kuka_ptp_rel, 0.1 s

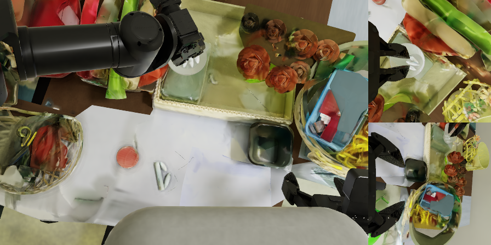R joints 37 -8 -3 -160 -5 82 7, 272 -221 182, 57 10 -81, 16 -99 -1, 92. L joints -67 37 -95 -91 155 -15 62, 491 122 118, 19 -4 -98, 66 -74 16, 18. Camera 161 43 955, 19 5 -98, 27 -96 0

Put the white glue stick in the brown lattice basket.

L: PTP_REL {A1 -1.01, A2 1.85, A3 0.66, A4 -3.85, A5 0.18, A6 -1.29, A7 1.84}
L: GRIP(22.7)
